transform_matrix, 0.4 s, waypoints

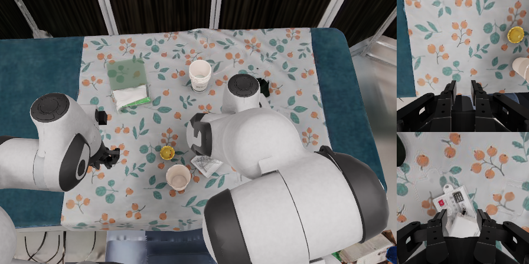R 426 -179 86, 2 -5 -100, -93 -36 0, 45. L 308 191 188, -2 -5 -100, 3 -100 5, 24. Camera 30 -48 1080, 38 -2 -92, -1 -100 2
right matrix: 0.357 -0.934 0.017 0.426 -0.932 -0.358 -0.053 -0.179 0.055 0.003 -0.998 0.086; gripper: 0.045
left matrix: 0.999 0.031 -0.018 0.308 0.030 -0.998 -0.051 0.191 -0.019 0.050 -0.999 0.188; gripper: 0.024

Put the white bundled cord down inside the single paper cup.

right matrix: 0.786 -0.618 0.011 0.438 -0.617 -0.786 -0.029 -0.232 0.027 0.016 -1.000 0.086
left matrix: 0.999 0.031 -0.017 0.308 0.030 -0.998 -0.050 0.191 -0.019 0.050 -0.999 0.188; gripper: 0.023
